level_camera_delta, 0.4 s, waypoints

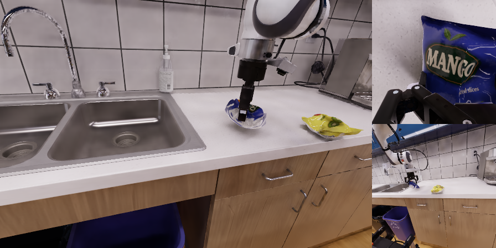R 190 222 519, 0 100 -4, -36 -3 -93, 82. Camera 469, 2 45 89, 100 -5 0

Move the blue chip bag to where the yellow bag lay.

R495514502504503500501
